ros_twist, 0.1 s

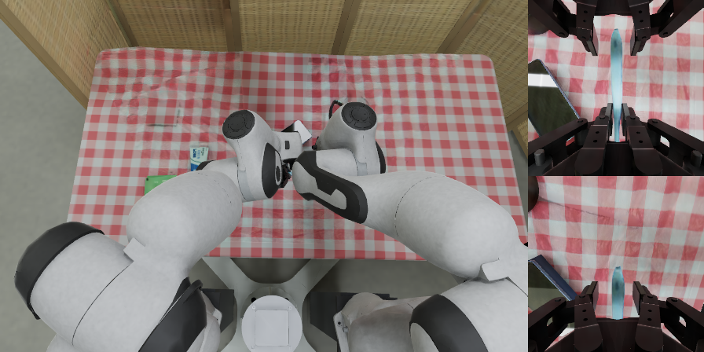R 390 -98 140, -1 11 -99, -100 -7 0, 40. L 381 -11 143, 1 -34 -94, -100 -6 1, 10. Camera 69 42 1092, 30 1 -95, 3 -100 0

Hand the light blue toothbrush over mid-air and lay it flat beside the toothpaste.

right_twist: {linear: {x: -0.026, y: -0.093, z: 0.058}, angular: {x: -0.07, y: 0.00, z: -0.01}}
right_gripper: {position: 0.080}
left_twist: {linear: {x: 0.016, y: 0.051, z: -0.013}, angular: {x: -0.04, y: -0.02, z: -0.54}}
left_gripper: {position: 0.000}
